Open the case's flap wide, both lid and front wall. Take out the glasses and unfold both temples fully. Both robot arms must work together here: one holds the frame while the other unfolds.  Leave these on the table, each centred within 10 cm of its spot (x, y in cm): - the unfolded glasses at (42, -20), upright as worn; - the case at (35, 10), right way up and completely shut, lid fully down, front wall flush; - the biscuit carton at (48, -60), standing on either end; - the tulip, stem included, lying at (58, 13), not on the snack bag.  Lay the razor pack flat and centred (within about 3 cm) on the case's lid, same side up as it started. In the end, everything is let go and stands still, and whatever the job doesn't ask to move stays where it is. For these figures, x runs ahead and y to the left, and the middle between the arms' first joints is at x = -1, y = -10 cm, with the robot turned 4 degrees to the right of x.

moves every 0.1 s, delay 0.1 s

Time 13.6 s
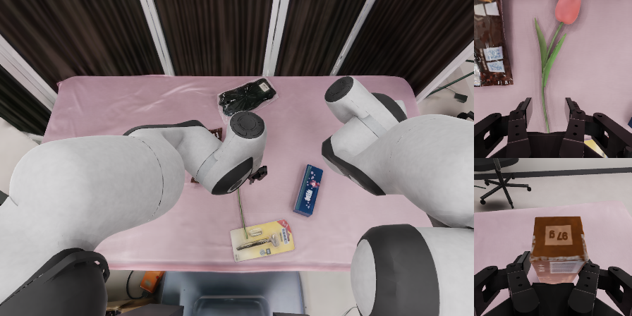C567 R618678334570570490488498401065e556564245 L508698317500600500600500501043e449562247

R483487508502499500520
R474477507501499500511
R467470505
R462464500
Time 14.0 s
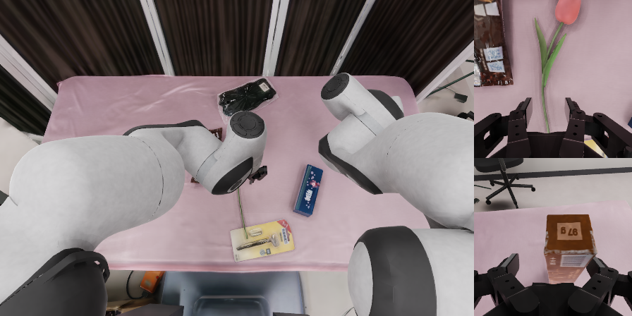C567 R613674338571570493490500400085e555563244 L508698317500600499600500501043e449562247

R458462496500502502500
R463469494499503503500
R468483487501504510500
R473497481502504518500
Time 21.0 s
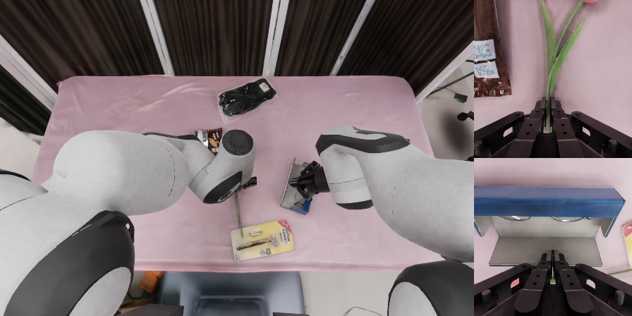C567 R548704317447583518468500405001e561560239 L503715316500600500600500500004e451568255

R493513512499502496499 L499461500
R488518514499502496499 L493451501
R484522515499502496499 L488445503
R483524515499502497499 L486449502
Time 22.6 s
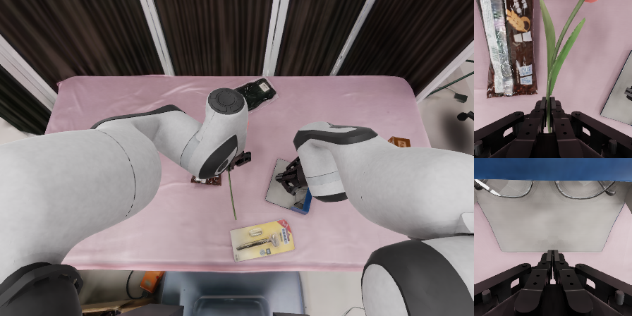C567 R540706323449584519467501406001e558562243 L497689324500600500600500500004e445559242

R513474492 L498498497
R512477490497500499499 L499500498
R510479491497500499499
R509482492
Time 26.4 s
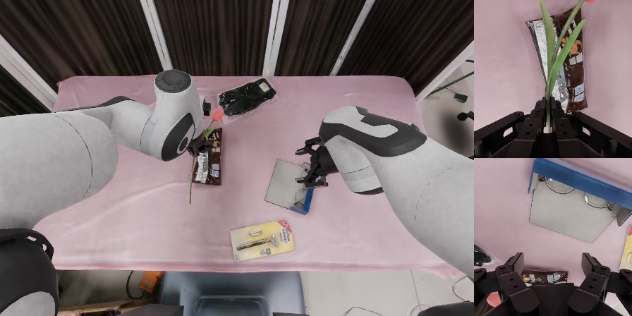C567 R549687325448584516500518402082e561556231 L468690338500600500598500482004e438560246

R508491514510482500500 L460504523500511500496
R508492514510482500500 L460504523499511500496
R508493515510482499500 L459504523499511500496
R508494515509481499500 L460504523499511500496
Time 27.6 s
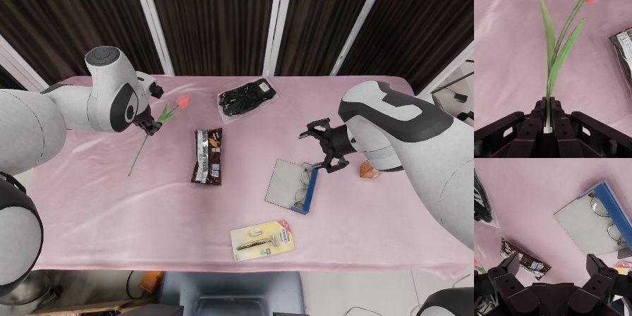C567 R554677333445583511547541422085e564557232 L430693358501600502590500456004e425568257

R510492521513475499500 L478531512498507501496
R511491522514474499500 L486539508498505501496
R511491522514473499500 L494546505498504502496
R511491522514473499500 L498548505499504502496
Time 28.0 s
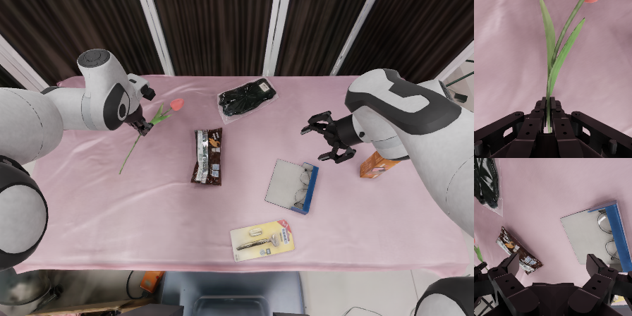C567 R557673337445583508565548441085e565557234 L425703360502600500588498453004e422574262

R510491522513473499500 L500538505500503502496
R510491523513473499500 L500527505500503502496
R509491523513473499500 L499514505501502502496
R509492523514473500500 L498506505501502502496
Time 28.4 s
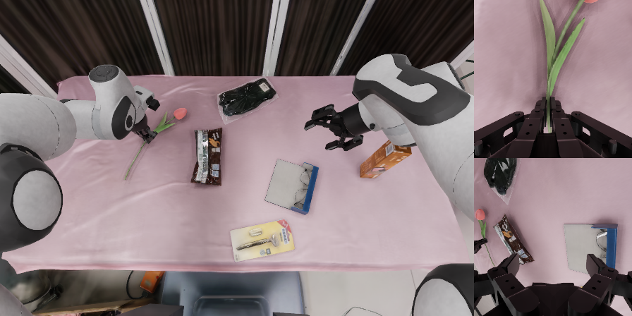C567 R560669341446584505578552465085e566559236 L425714360502600499588497452004e421579267

R509492523514473500500 L498501505501502502538
R509492523514473500500 L498500504501502503538
R506495519510480500500 L498500503501502503536
R503499515506487501500 L499500502500502503528
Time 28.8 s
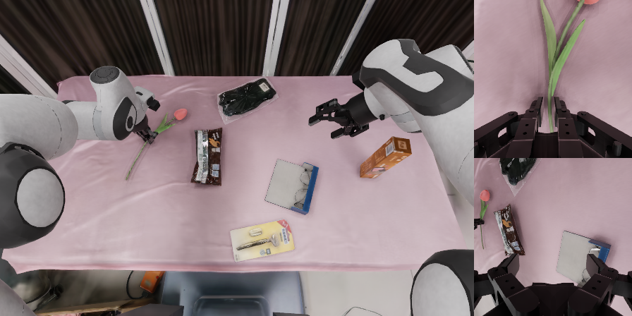C567 R563665345447585503584553491085e567560239 L425714360502600499588498452024e421580267

R501503511503492502500 L499485502500502502519
R500504508502495502500 L499470502500502502510
R500504507502496502500 L499456501
R500504507502497502500 L499459497
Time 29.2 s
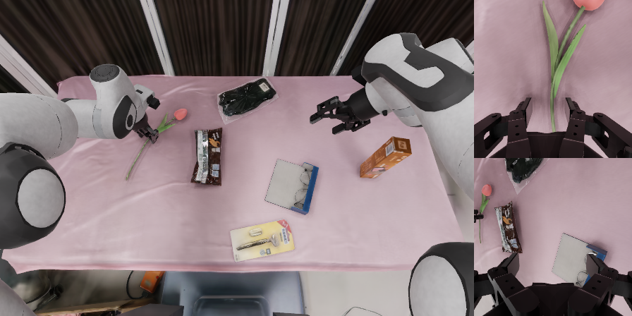C567 R563665346447585502584553495085e568561240 L424711362501600501588499452042e422578266

R500503506501497502500 L507455491498504501500
R500502505 L515454486498506501500
R500501503 L517462484497506500500
R499500502 L528473478497510500500
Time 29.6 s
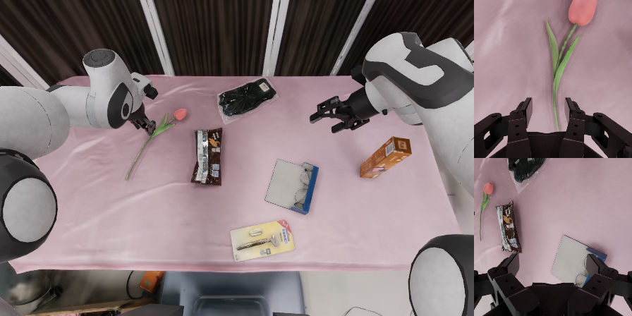C567 R563666348445584501584555498085e568562242 L426699364500600502586501449042e424574263

L536484472497514500500
R498498499 L542491469497516500500
R499498499 L546495467497518500500
L546495469498519500500
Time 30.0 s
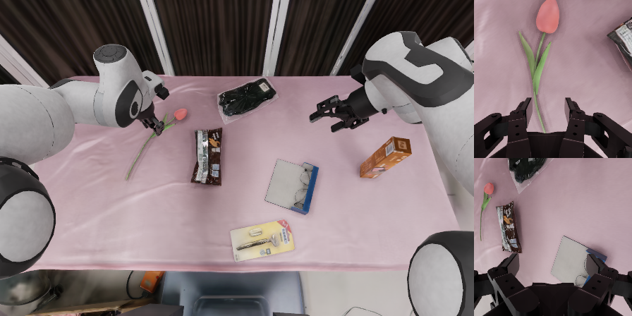C567 R563666348445584501584555498085e569563242 L438697359501600500578500438042e427571260

L544495470499519501500
L529494476500514501500
L528494477501514501517
L529494477501516502517
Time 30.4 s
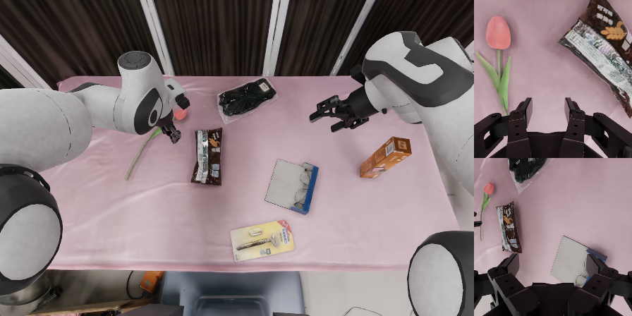C567 R563666348445584501584555498085e569563242 L451697354502600499568498427045e430569258

L535495475501518502514
L527495479501514502506
L530495478501515502500
L531495478501516502500
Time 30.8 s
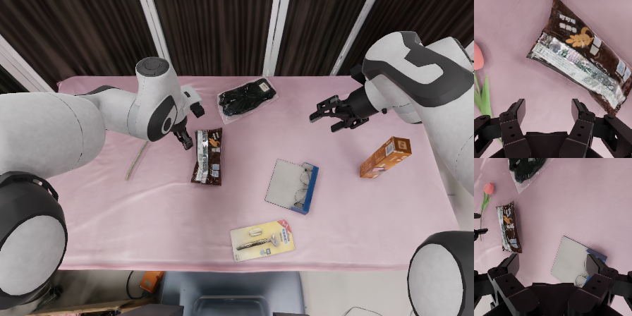C567 R563666348445584501584555498085e569563242 L461697350501600499557498418059e433568257

L536495476501518502500
L527495480501514501500
L528495479501515501500
L529495479501516502500
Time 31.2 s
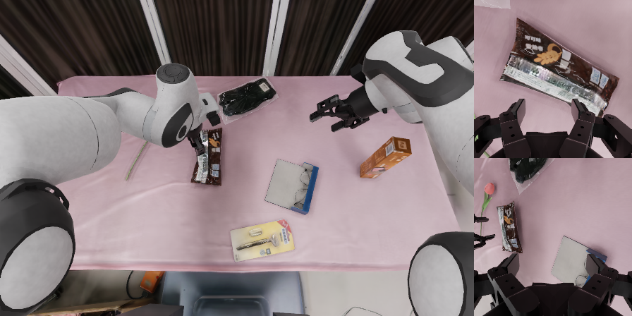C567 R563665348445584501584555499085e569563242 L472697346502600499545498411059e436567257

L534496477501518502500
L526496481501514502500
L528496480501514502500
L529496480501516502500
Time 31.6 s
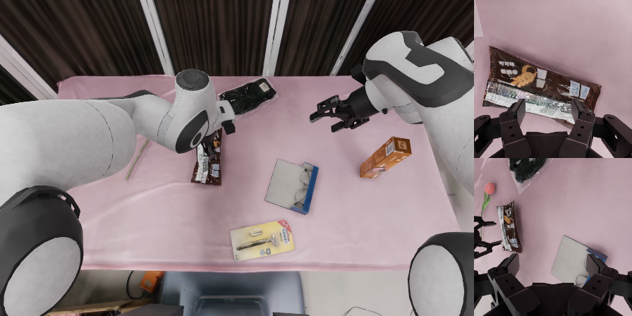C567 R563666348445584501584555498085e569563242 L483697342501600499532499405059e439567256

L534497478501518501500
L526497481501514501500
L528498481501515501500
L530499481501516502500
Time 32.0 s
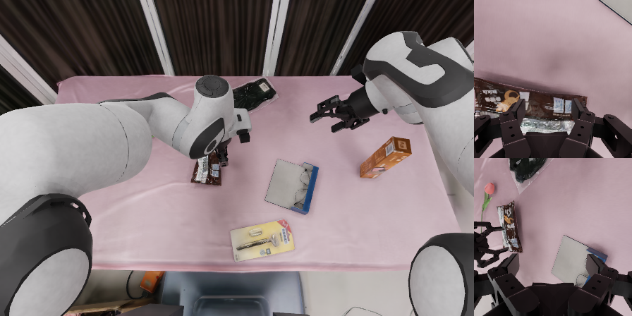C567 R563665348445584501584555498085e569562242 L493697338501600499519499402059e442567256

L535499480501518501500
L527500484500514501500
L530501483500515501500
L532502484500516501500
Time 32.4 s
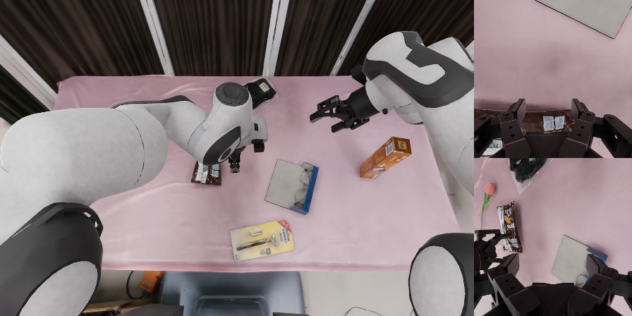C567 R563665348445584501584555498085e569562242 L503697333501600500505500400059e445567255

L537502483500518502500
L529502488500514501500
L532502488500514501500
L533502488500516502500
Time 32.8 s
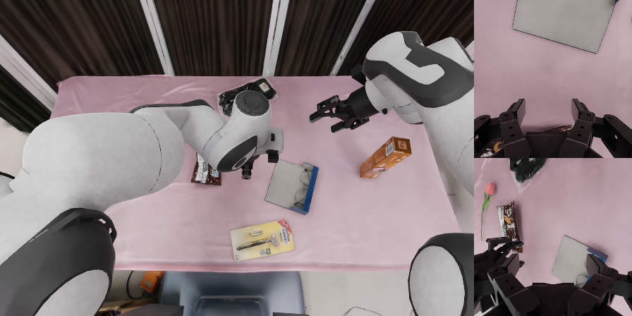C567 R563665348445584501584555498085e569562242 L514697328501600500491500400059e448568256

L538502486500518502500
L529501489499514502500
L530504486499512502500
L531507486499512502500
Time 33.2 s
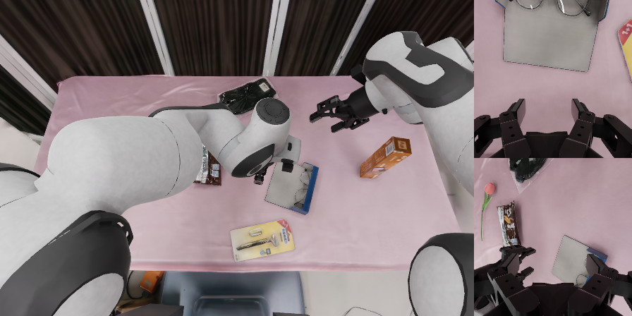C567 R563665348445584501584555498085e569562242 L525698325502600501478501403059e452570257

L532510484499512503500
L526509487499510503500
L522510488499506503500
L517510490499504502500
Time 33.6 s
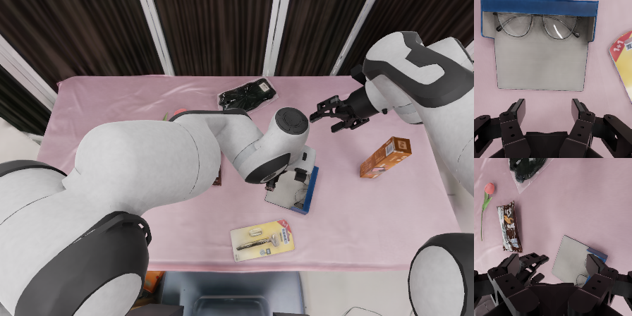C567 R563665348445584501584555498085e569562242 L534701320502600500469501405059e456573258

L514510492499502503500
L512510492
L510509494
L508507495501499503500
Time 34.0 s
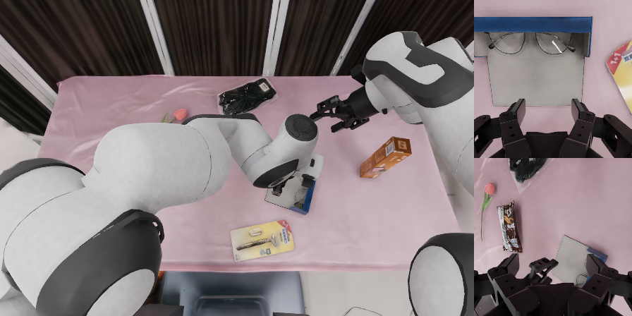C567 R563665348445584501584555498085e569562242 L538704317502600499466500406059e458575260

L506506496501499503500
L505505497501499503500
L505504497
L506505497
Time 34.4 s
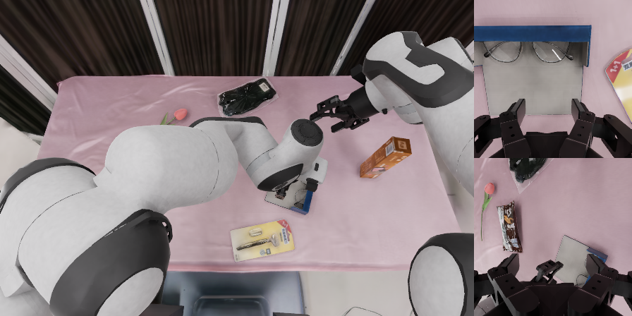C567 R563665348445584501584555498085e569562242 L541705316502600499466499406059e460576260

L504503498
L502502499
hold
L498500501
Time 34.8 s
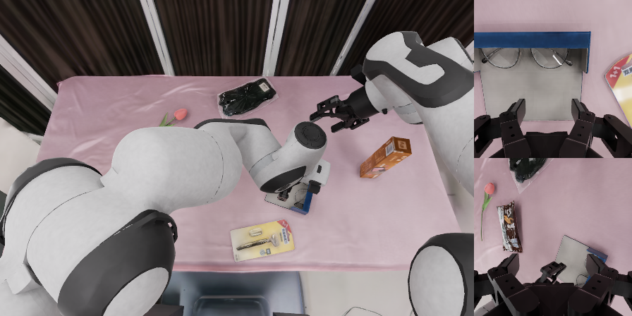C567 R563665348445584501584555498085e569562242 L542706315502600499466499406059e461577260

L498500501
hold
hold
hold
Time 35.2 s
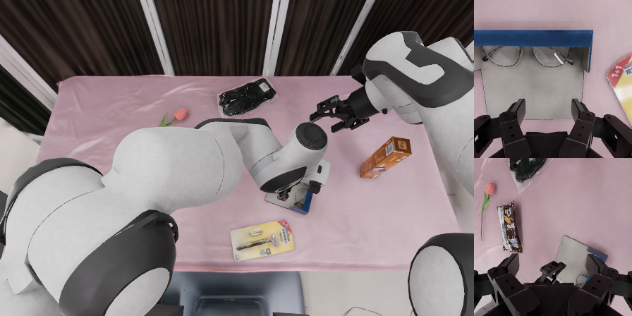C567 R563665348445584501584555498085e569562242 L542706315500600500467500406059e461577260

hold
hold
hold
hold
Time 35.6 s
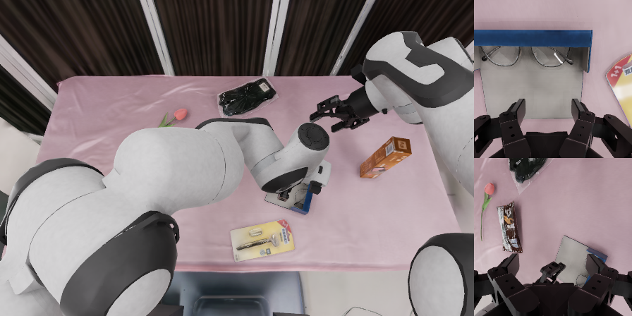C567 R563665348445584501584555498085e569562242 L542706315499600500467500406059e462578260

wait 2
L510507498
L518513496
L519514496
L522515495500501499500
L521513496
L519510498
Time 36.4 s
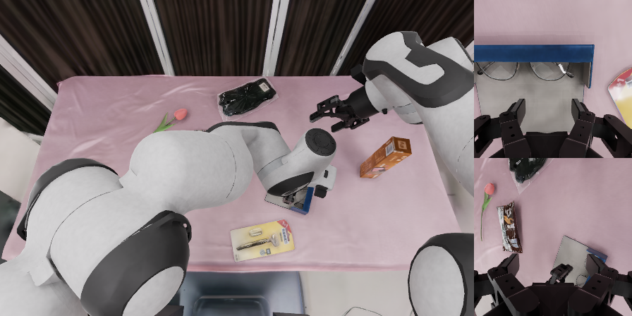C567 R563665348445584501584555498085e569562242 L547710313499600499466499406059e465581261

L515507500
L513504500
L511502500
L511501499
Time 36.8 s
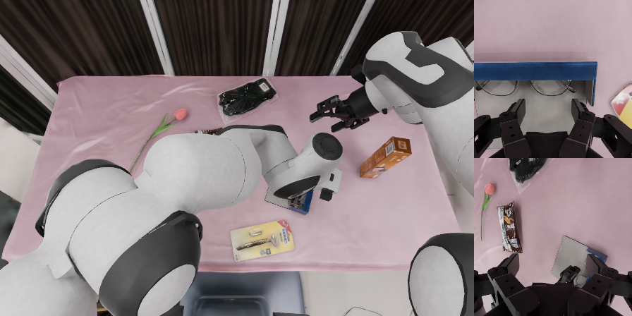C567 R563665348445584501584555498085e569562242 L551712312500600500466499406059e468583262

L511501499
L511501498
L510501498
L507501499
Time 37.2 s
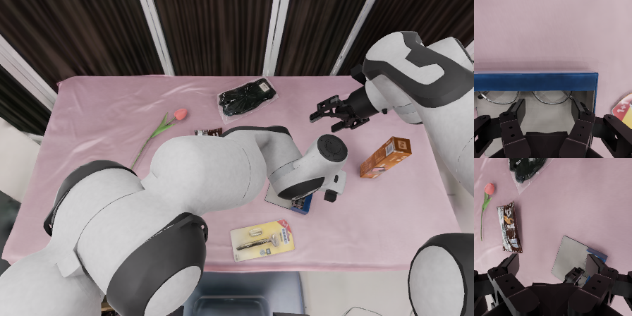C567 R563665348445584501584555498085e569562242 L554713311500600500466500406059e469584262

L504500500
L502500501
hold
hold
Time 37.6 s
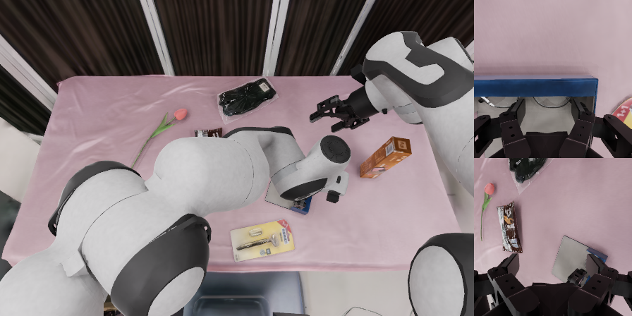C567 R563666348445584501584555498085e569562242 L555713311500600500466500406059e470585262

L501501498
L501501495
L501501494
L503502493
L505502493
L504502493
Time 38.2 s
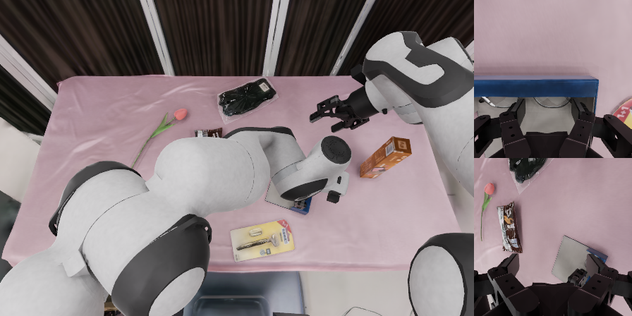C567 R563666348445584501584555498085e569562242 L556713311500600500467500406059e470585262

L504502494
L503502494
L502502495
L501502495
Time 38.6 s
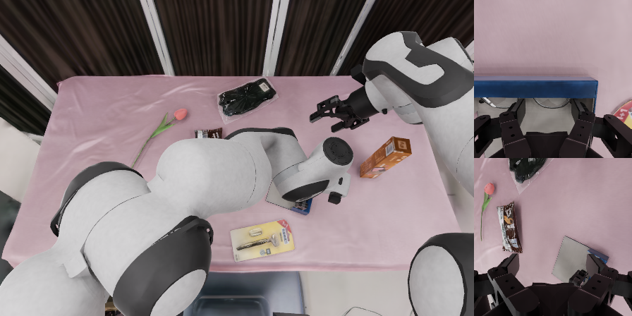C567 R563666348445584501584555498085e569562242 L557713310500600500466500406059e471585262

L501502496
L501502496
L501502496
L500502497
L500502497
L500502497
L500502497
L500502497
L500502497
L500502497
L500502497
L500502497
L500502497
L498498499
L497494501
L493495500
L489496499
L490499499
L490501499
L492502498
L495502497
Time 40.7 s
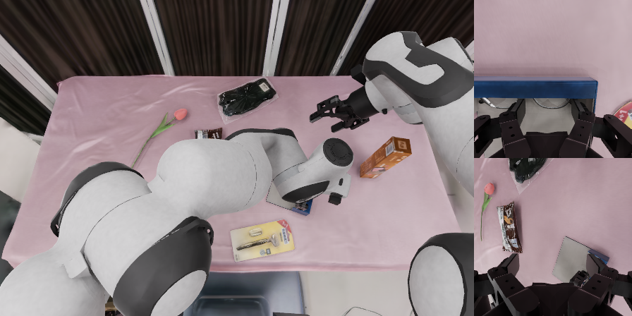C567 R563666348445584501584555498085e569562242 L557713310500600501466501406059e471585262

L495502497
L498502496
L501502495
L504502494
L504502494
L504502494
L503502495
L502502496
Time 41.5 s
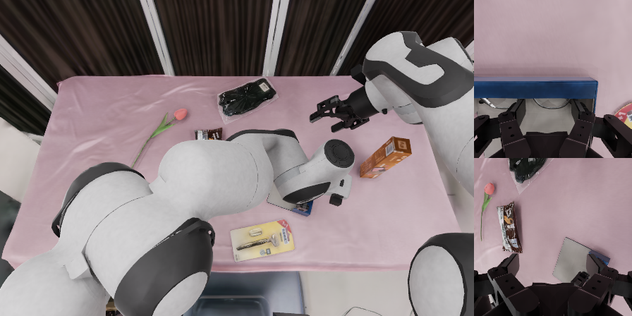C567 R563666348445584501584555498085e569562242 L557713309500600501466501406059e471585261

L501502498
L501502498
L501502498
L501502498
L501502498
L501502498
L501502498
L501502498
L501502498
L501502498
L500493499
L499484500
L499485500
L499485500
L492486502
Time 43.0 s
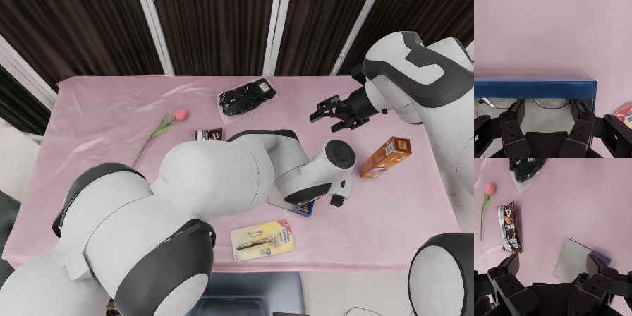C567 R563666348445584501584555498085e569562242 L558713309500600500466500406059e471585261

L485486504
L480486505
L477486506
L481484508
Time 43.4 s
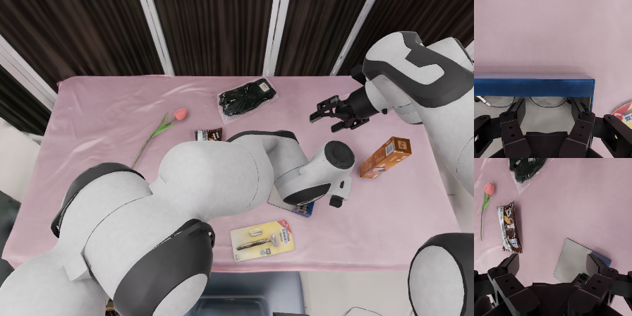C567 R563666348445584501584555498085e569562242 L556713308499600499467499406059e471584261

L485485509
L488488508
L489490508
L489493508
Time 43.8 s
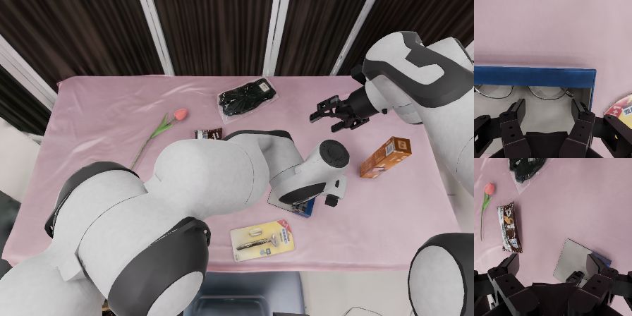C567 R563666348445584501584555498085e569562242 L554714309499600499468499405059e470584261

L488495508
L489494508
L490494507
L491493507
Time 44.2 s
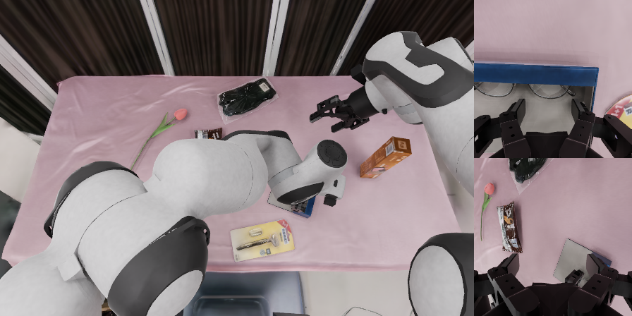C567 R563666348445584501584555498085e569562242 L553714309499600499468499405059e469584261

L491492507
L491492507
L491492507
L492492506
L495491505
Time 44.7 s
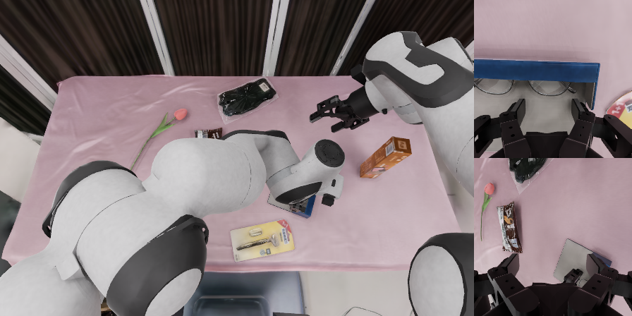C567 R563666348445584501584555498085e569562242 L551715310499600499467499406059e469583261

L499491504
L501492502
L502495500
L502499499
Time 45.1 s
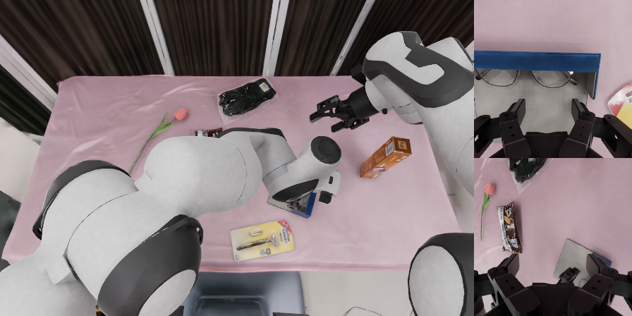C567 R563666348445584501584555498085e569562242 L550712311500600500466500406059e468582261

L502502498
L502503498
L502502499
L502502500
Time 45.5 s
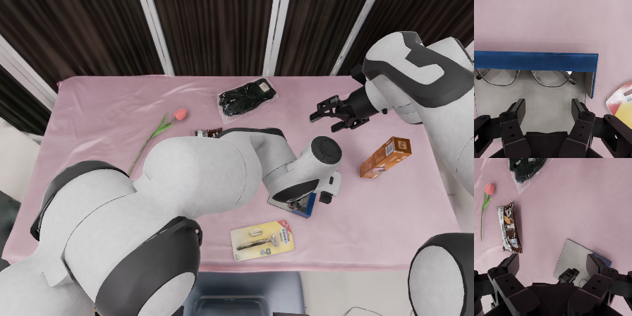C567 R563666348445584501584555498085e569562242 L550712310500600500466500406059e468581261

L502502501
L502502501
L502502501
L502502501
L502502501
L506503497500501500500
L510505493500503500500
L510504494
L513503495
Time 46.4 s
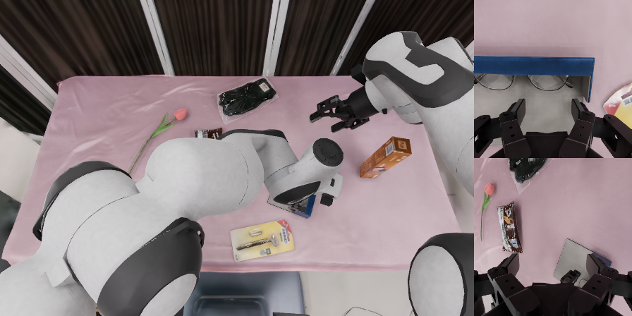C567 R563666348445584501584555498085e569562242 L552713308500600499465499406059e469582260

L513502498
L513502499
L510502500
L509502500
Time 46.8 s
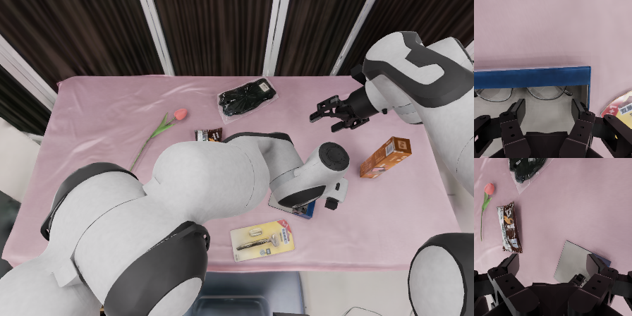C567 R563666348445584501584555498085e569562242 L555713307501600500463500407059e470583260

L508502500
L509502500
L509502500
L507502500
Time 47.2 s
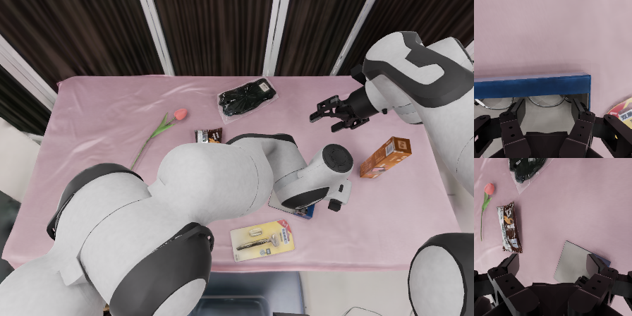C567 R563666348445584501584555498085e569562242 L558713306501600500462500407059e471583260

L504501501
L501501502
L500501503500498502500
L500501503500498502500
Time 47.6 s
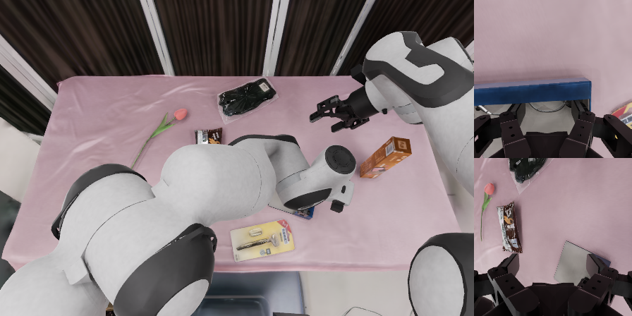C567 R563666348445584501584555498085e569562242 L559713306501600500462500408059e472584260

L500500503500498502500
L499500502
hold
hold
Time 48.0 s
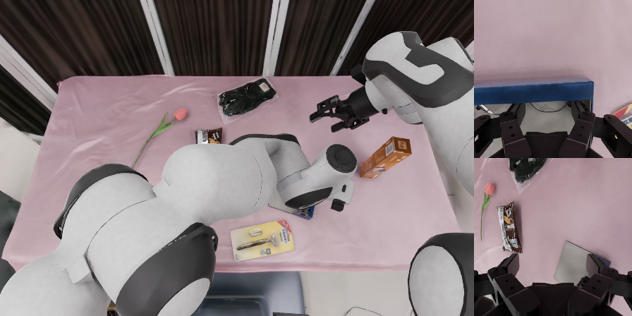C567 R563666348445584501584555498085e569562242 L559713306500600499464500407059e472584260

hold
hold
hold
hold
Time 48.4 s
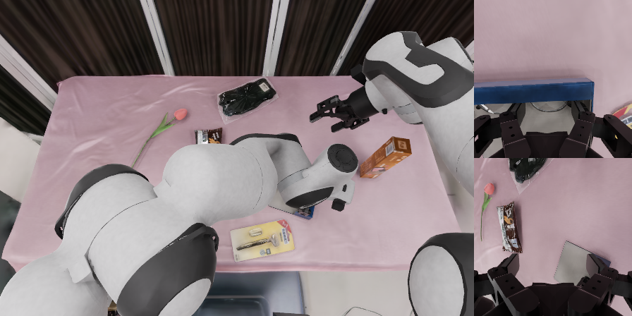C567 R563666348445584501584555498085e569562242 L559713306500600499464499407059e472585260

L501500499501498500500
L503500498501496500500
L503500498501497500500
L502500499
hold
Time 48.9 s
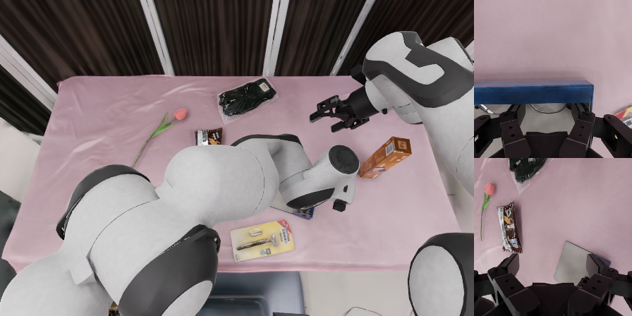C567 R563666348445584501584555498085e569562242 L559714305499600500467499406059e473585260

hold
hold
L500499500500500500460
L501498500500500500460
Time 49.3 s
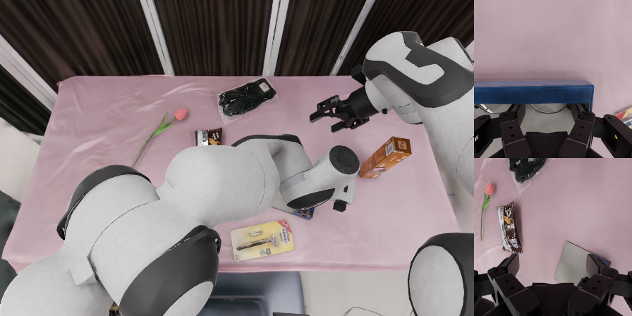C567 R563666348445584501584555498085e569562242 L559714305499600500467499406056e473585260

L501498500500500500460
L500499500500500500460
L490499503500500500460
L481498506500500500460
